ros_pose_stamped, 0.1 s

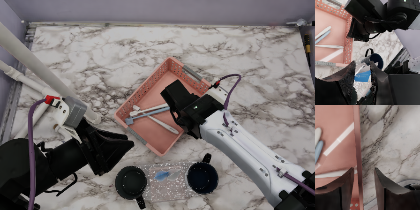R 335 -106 71, 35 -26 -90, -64 -77 -2, 34. L 237 76 286, 60 -76 -26, -54 -62 57, 24. Camera 148 0 756, 34 1 -94, 2 -100 0
right_pose: {position: {x: 0.3352, y: -0.1062, z: 0.0711}, orientation: {x: 0.916, y: -0.332, z: 0.214, w: 0.067}}
right_gripper: {position: 0.0337}
left_pose: {position: {x: 0.2368, y: 0.0758, z: 0.2865}, orientation: {x: 0.786, y: -0.104, z: 0.439, w: 0.423}}
left_gripper: {position: 0.0239}

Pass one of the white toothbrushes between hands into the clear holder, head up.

right_pose: {position: {x: 0.3311, y: -0.1027, z: 0.0705}, orientation: {x: 0.919, y: -0.332, z: 0.201, w: 0.067}}
right_gripper: {position: 0.0341}
left_gripper: {position: 0.0242}
